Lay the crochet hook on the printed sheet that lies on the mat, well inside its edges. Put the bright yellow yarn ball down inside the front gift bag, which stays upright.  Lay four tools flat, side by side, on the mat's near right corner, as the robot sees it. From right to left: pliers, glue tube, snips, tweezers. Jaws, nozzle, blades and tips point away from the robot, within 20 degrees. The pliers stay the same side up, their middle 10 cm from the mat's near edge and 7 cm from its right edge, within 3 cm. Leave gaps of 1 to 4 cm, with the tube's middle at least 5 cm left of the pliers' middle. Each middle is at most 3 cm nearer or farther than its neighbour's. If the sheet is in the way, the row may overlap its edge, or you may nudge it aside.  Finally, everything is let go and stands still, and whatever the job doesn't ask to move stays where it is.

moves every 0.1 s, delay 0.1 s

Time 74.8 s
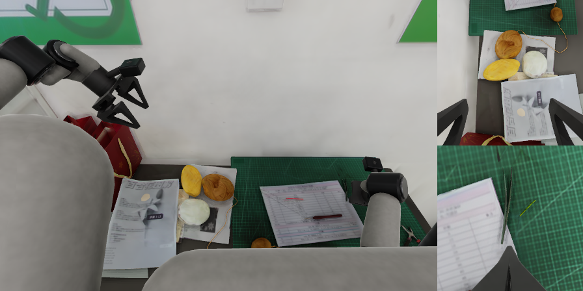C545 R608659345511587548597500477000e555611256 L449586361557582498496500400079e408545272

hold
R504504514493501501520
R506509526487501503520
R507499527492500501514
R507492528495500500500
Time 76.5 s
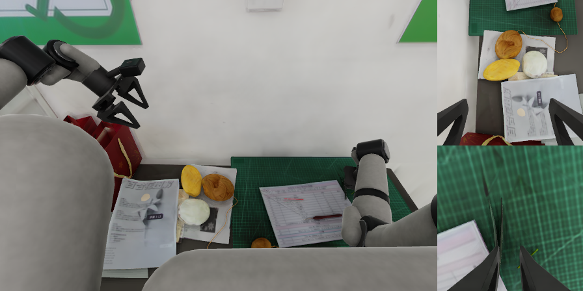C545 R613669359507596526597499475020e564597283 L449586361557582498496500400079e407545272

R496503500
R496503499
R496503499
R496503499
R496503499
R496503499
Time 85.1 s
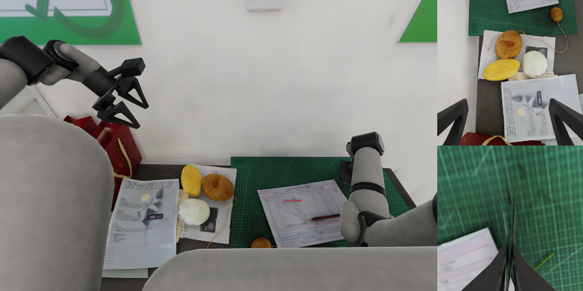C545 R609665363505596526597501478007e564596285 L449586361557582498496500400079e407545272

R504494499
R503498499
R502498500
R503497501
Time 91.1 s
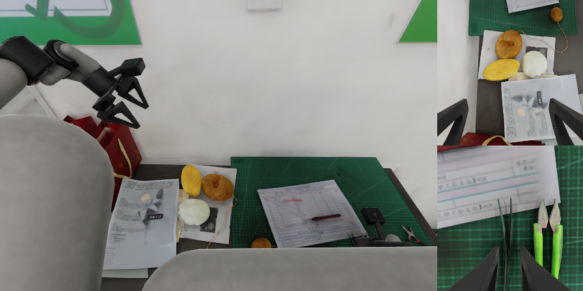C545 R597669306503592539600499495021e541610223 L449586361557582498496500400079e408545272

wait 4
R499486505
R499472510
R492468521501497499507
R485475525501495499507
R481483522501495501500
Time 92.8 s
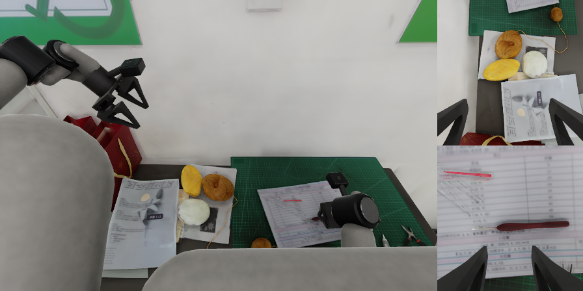C545 R574656327492591540599505509043e549612233 L449586361557582498496500400079e408545272

R486495515501497500510e488500513
R478495519501496501509
R470495524500494502505
R484492518501497500500
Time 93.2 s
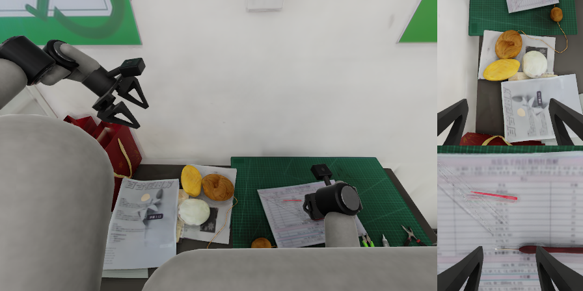C545 R566655334488591539599506516052e547613238 L449586361557582498496500400079e408545272

R484493517501496500510e494499515
R479495519500496501510e493498517
R469495525501494503506
R483492519502497501500
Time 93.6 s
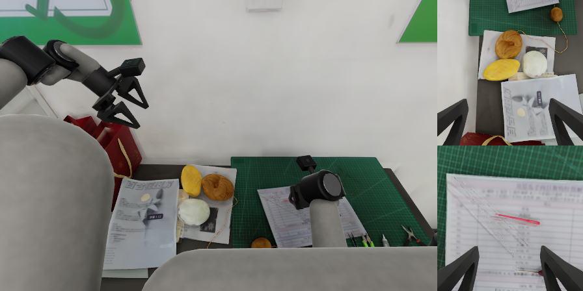C545 R557653342484591538597508522060e546612245 L449586361557582498496500400079e408545272

R483494516501497500508
R489496510500498499508e504498510 Le500499500
R482496513500498500505
R491495510e501498509 Le500499500
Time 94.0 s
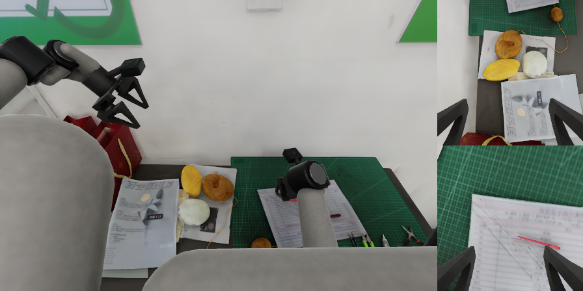C545 R550652347480590538596510526067e546612251 L449586361557582498496500400079e408545272

R482496514501497500500
R486497510
R477495513500497501506
R487495509500499500506e499497510 Le500499500
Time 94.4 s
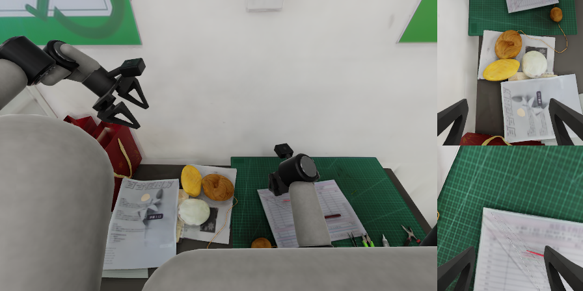C545 R544652351479590537595510529069e545611255 L449586361558582497496500400079e408545272

R480495513500498500500
R488496508e499497509 Le500500500
R479496511500498501500
R486496509
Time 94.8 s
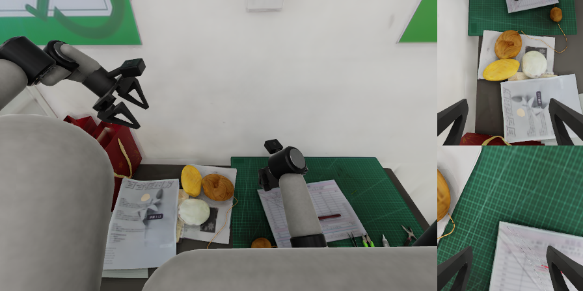C545 R537651355478591536594511532072e544610259 L449586361558582497496500400079e408545272

R490497506501500500505e496497506 Le500499500
R485497507500500500505
R487497506e496496508 Le500499500
R477495510
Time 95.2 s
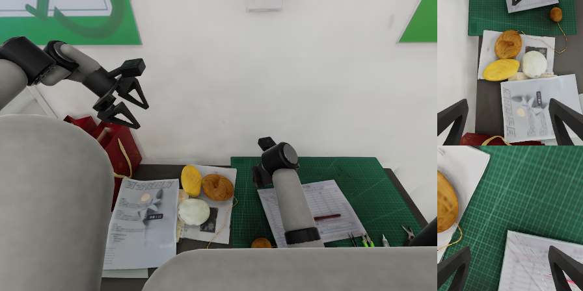C545 R532651357477591535594511532076e542608262 L449586361558582497496500400079e408545272

R472495512500499500500
R475496509
R476494509500499500500
R472496509499500499500
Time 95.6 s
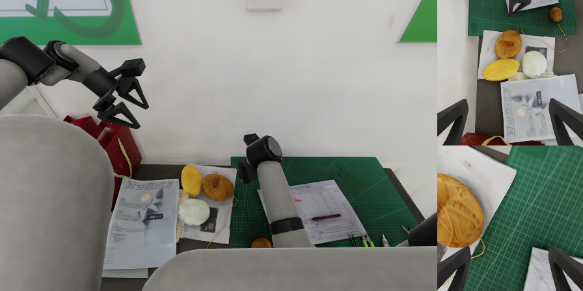C545 R522650361476591534593512534076e537606267 L449586361558582497496500400079e408545272

R462497509
R475494509
R476495507499501500500
R471498505498501499500
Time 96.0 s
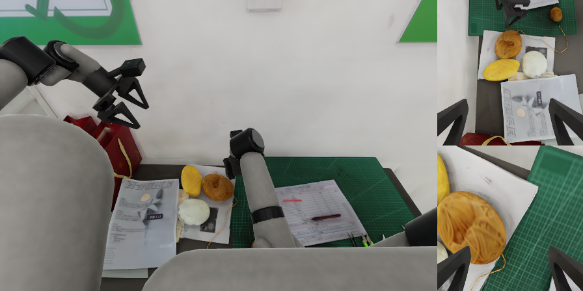C545 R511649364476592532593512534076e528602271 L449586361558582497496500400079e408545272

R464498505498500500500e467481508
R474495505e475485505
R480497503499501500500
R484499503
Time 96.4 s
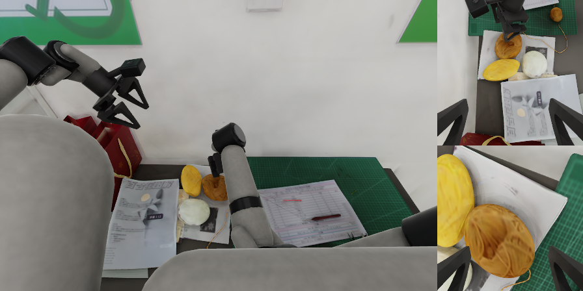C545 R499649365476592530593513533076e519597274 L449586361558582497496500400079e408545272

R482499503499501499500
R486497504
R488498502e498494506
R491500501499500500500e502497506
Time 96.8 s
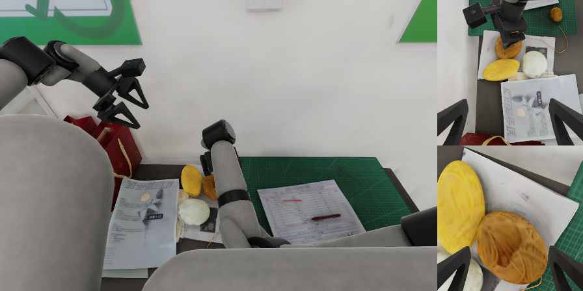C545 R493649366477593529594513532076e515593275 L449586361558582497496500400079e408545272

R495500501
R495498503
R493498502
R492498502
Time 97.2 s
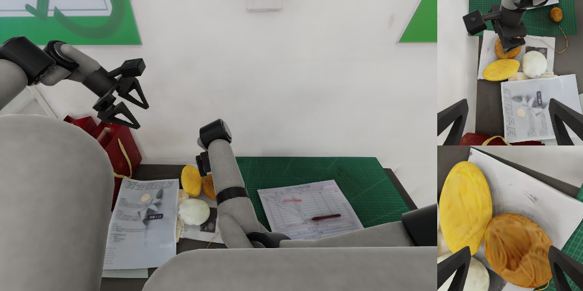C545 R490649366478594528594512533076e515592277 L449586361558582497496500400079e408545272

R495499502
R498500500e505500504
Re506501504
R504499502
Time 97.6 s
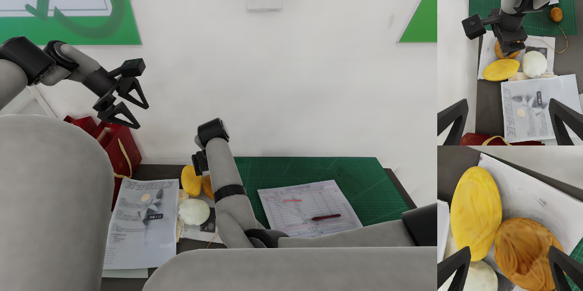C545 R487649366476593527593514533076e514591277 L449586361558582497496500400079e408545272

R503498502
R503498502
R503499501
R502499501
hold
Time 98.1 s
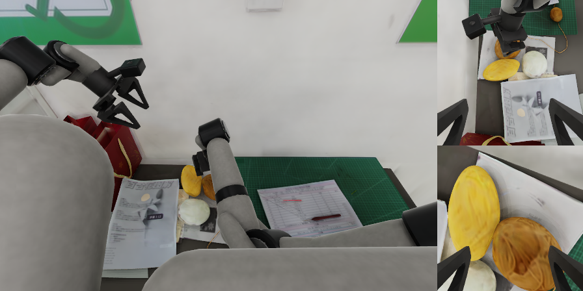C545 R488649366477593528594513533076e515592278 L449586361558582497496500400079e407545272

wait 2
B500505500
B500510500
B500515500
B500518500
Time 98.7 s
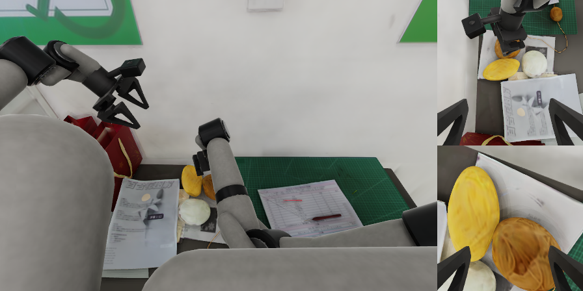C545 R487649366478593528594513533076e514592278 L448586361558582497496500400079e407545272

B500519500
B500519500
B500519500
B500519500
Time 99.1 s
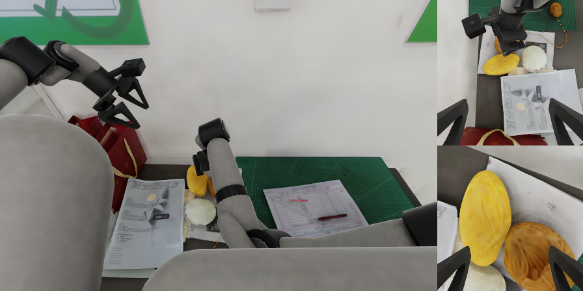C545 R491647366477593527593513535076e520589278 L452584360558582499498500400079e413542269

B500519500
B500520500
B500520500
B500520500
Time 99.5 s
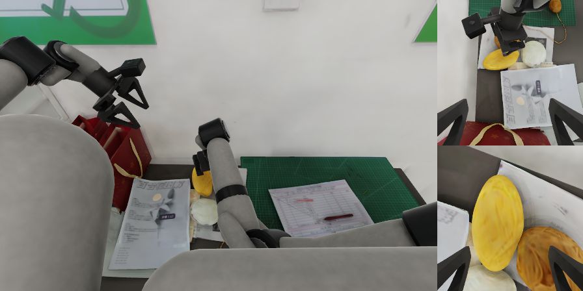C545 R487647367478593528593513533076e515589278 L448584361558582498496500400079e408542271

B500514500
B500509500
hold
hold
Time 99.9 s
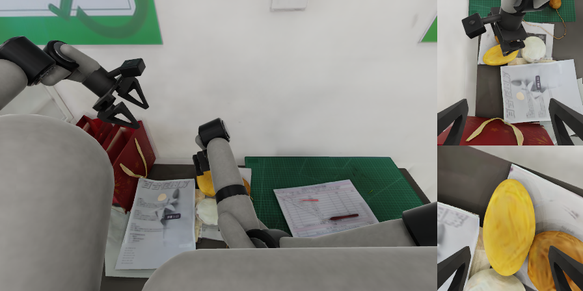C545 R488648366477593528593513534076e516591277 L449585360558582498497500400079e409544270

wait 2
R496511504499502500506
R492523507500504500506
R485529507500503502506
R485529508500502502500
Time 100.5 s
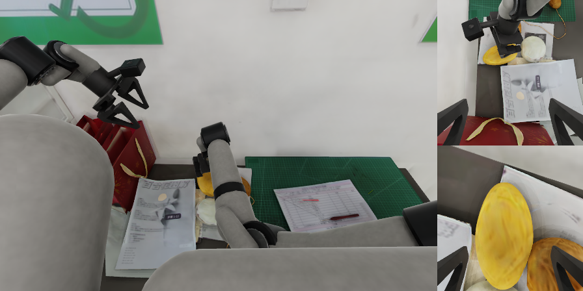C545 R487655367479594528595512530082e515588280 L449585360558582498497500400079e409544270

R492523511
R494515513
R497510508
R497507503
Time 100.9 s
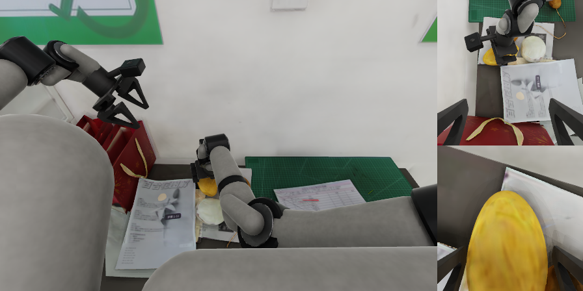C545 R485665371479594529595512528083e518585287 L449585360558582498497500400079e409544270

R497504500500500501495e508500505
R498502499500500501495e507502502
R501502499500499500492
R500501499500500500492
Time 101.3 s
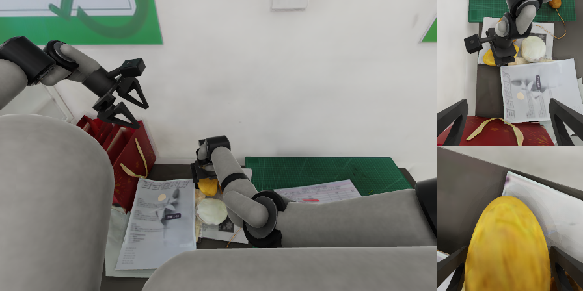C545 R484666371479593529595513528078e520584289 L449585360558582498497500400079e409544270

R499500499500500501492
R499500499500500501492
R499500499500500501492
R499500499499500501492
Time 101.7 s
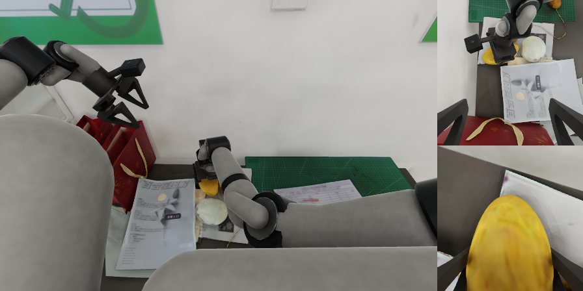C545 R485667371479593530595512529067e520584289 L449585360558582498497500400079e409544270

R499500499499500501492
R499499500500500500495
R498499500500500500495
R499487500500500500506
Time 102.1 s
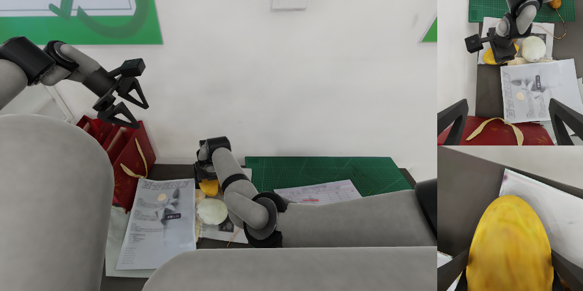C545 R485667371479593529595513528066e520584289 L449585360558582498497500400079e409544270

R499477499
R499471501
R500474499e506506496
R500485499e508504499
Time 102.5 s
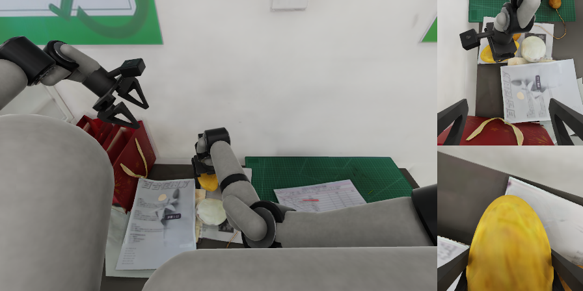C545 R483657371478593529595513529066e519586286 L449585360558582498497500400079e409544270

R507499499
R507502501
R503500500
R503499501
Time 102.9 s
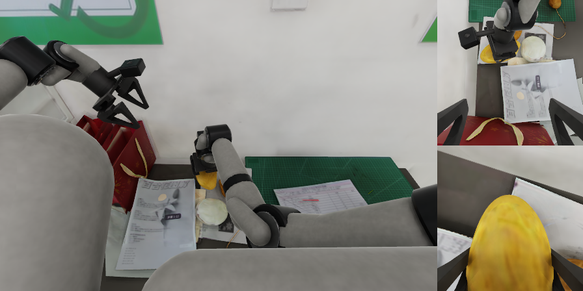C545 R483656371477593529595514529066e521587286 L449585360558582498497500400079e409544270

R502499501
hold
R501499501
R501499501
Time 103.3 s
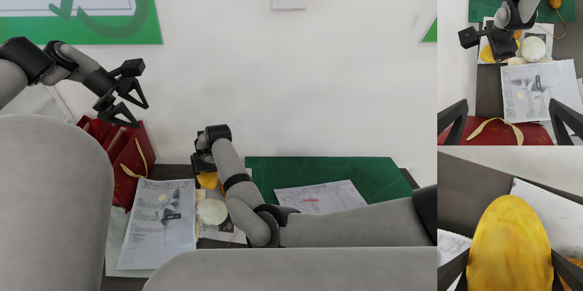C545 R484656371478593529595513529066e521588286 L449585360558582498497500400079e409544270

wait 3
R498482499502496503500
R495465498505491506500
R490465498507488510500
R490479494506486510500
R493487492506486509500
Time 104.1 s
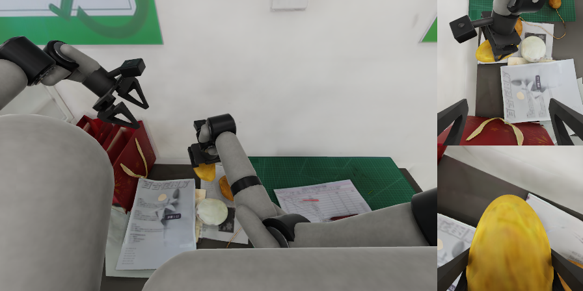C545 R481643371466588533589518542066e527592283 L449585360558582498497500400079e409544270

R494488492507486508500
R490484493507485509500
R490480496508485510500e533505502
R490479496508485510500e532503502
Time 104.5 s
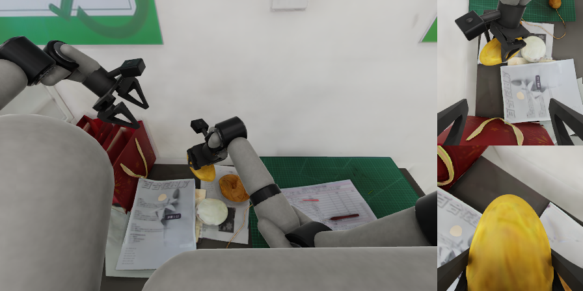C545 R478638368449580532576524560066e538597281 L449585360558582498497500400079e409544270

R491482495508485510500
R490482493508485510500
R489481493508485510500
R489481493507485510500
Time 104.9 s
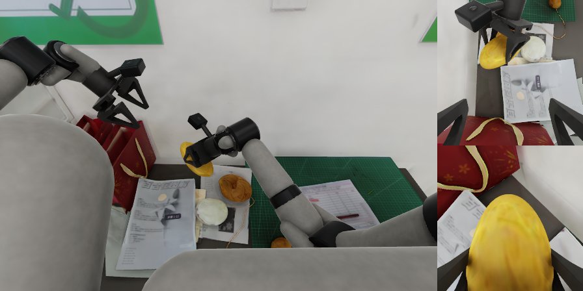C545 R474631367433568529559526576066e549598282 L449585360558582498497500400079e409544270

R489481493507485510500
R489480493508484510500
R488480492508484510500
R489480492507485509500
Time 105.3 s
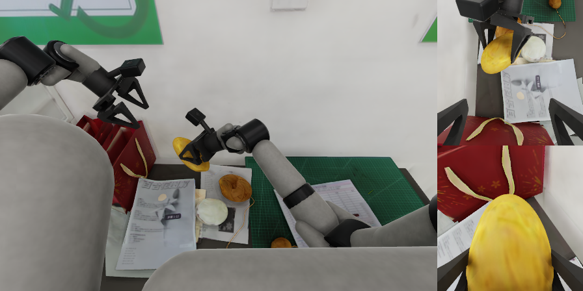C545 R470623365419555521539523589066e555597282 L449585360558582498497500400079e409544270

R489480492507485510500
R489480492507484510500
R491483492507485509500
R492482493507485509500
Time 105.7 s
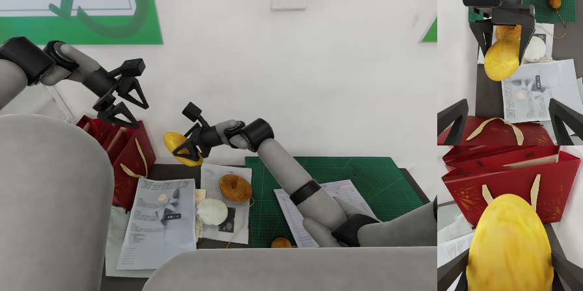C545 R465615362410542508517517597066e558596284 L449585360558582498497500400079e409544270

R491480493507485510500
R490480493507485510500
R490480493507485510500
R492485494504490507500
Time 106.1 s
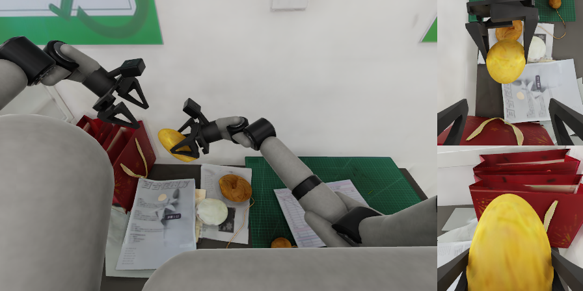C545 R463609360405531493495507600066e559594286 L449585360558582498497500400079e409544270

R496491497501496503500
R498496497
R499497497
R499497497
R499497497
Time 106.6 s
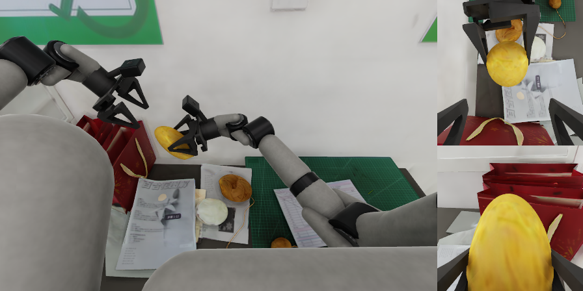C545 R462607360404527489490505599066e558593288 L449585360558582498497500400079e409544270

R499498499
R499498499
R499498500
hold
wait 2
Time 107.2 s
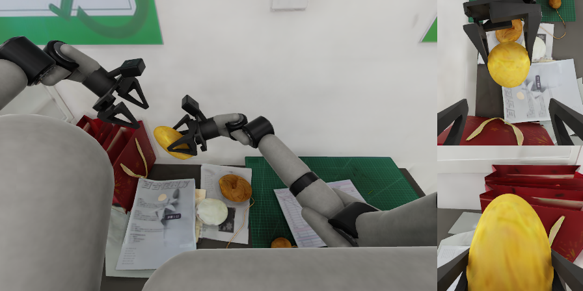C545 R461606359404527488489505599066e558593288 L449585360558582498497500400079e409544270

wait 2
L508510499
L515519499
L519523498
L515518499
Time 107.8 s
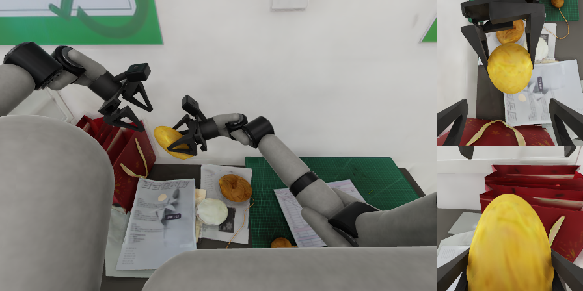C545 R461606359404527488489505599066e558593288 L452589360557582499497501400079e409545270

L511513500e502498503
L509510500e502496503
L506507501
L503501504
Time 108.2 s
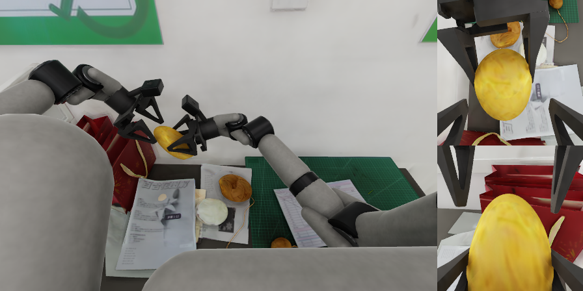C545 R461606359404527488489505599066e558593288 L457597359558582497497498400079e410547271

L504503503
L504503502
L505505500
L505506500
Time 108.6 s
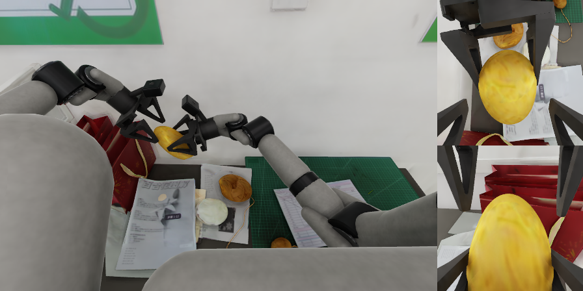C545 R461606359404527488489505599066e558593288 L458598360558582498497500400079e411548271

L505506500e502497503
L505504500500501500495e501496503
L501499501500501500495
L498493505502500500492
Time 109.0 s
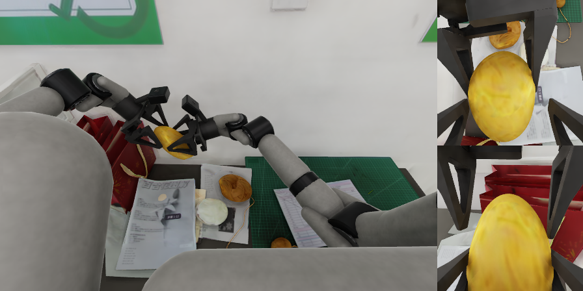C545 R461606359404527488489505599066e558593288 L460601358557582497496498400076e411548271

L500496503501500500492
L500497502501500500492
L500497502501500500492
L500497502500500500492
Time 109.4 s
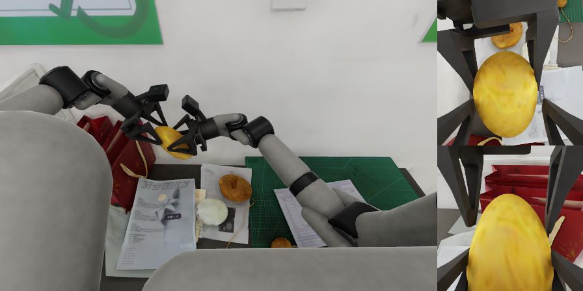C545 R461606359404527488489505599066e558593288 L460600359557582497496499400064e411547272

L500498501500500500492
L500499501500500500492
L499500500500500500492
L499499500500500500492
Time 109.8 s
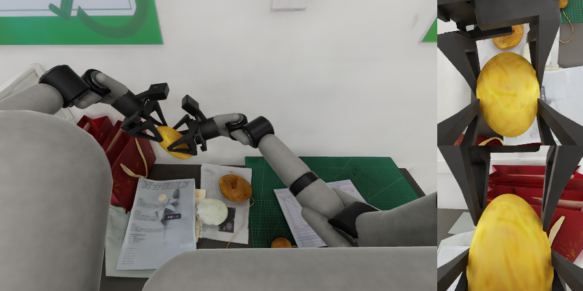C545 R461606359404527488489505599066e558593288 L460600360558582498496500400051e411547272

L499499500500500500492
L500500500500500500492
L500500500500500500492
L499500500500500500495
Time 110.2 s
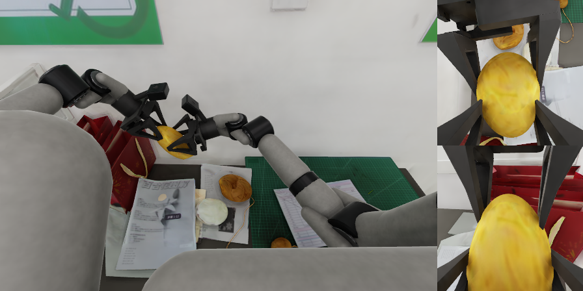C545 R461606359404526488489505599066e557593288 L460600360558582498496500400046e411547272

L500500500500500500495
L500500500500500500506
hold
hold
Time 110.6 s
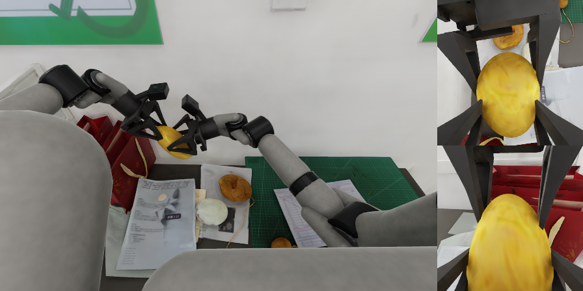C545 R461606359404526488489505599066e557593288 L460600360558582498496500400046e411547272

hold
R500500499500500500523
R500500499500500500523
R500499500500500500515
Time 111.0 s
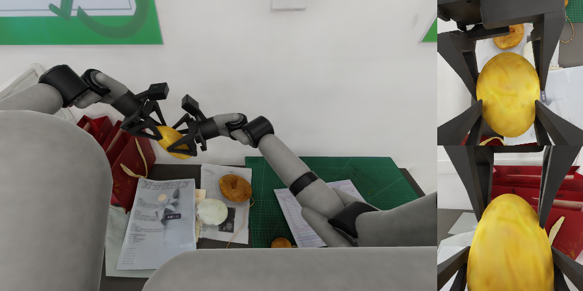C545 R461606359404526488489505599080e557593288 L460600360557582498496500400046e411547272

hold
hold
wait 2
R508498501 L491487500500500501500
R516496502 L482476501500500503500
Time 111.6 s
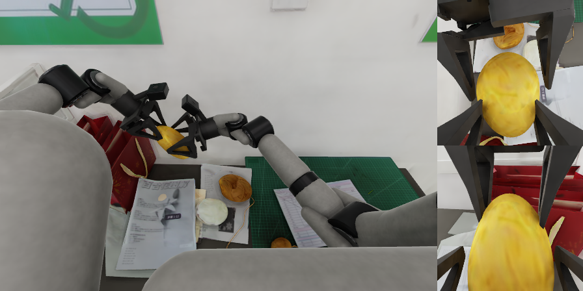C545 R461606359404526488489505599087e558593288 L459600360557582498496500400046e411547272

R520494503 L477469502500500503500
R523495502 L473472508501500509500
R526494502 L473480509501501515500
R530493504 L477487511501501518500
